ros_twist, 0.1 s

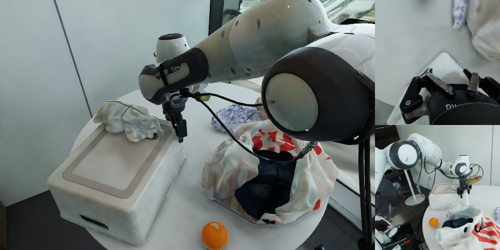R 697 158 121, -1 0 -100, -100 -8 1, 88. Camera 77 340 706, 72 -27 -64, -35 -94 0

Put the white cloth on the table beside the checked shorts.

twist: {linear: {x: -0.036, y: 0.144, z: -0.002}, angular: {x: 0.00, y: 0.00, z: 0.00}}
gripper: {position: 0.088}
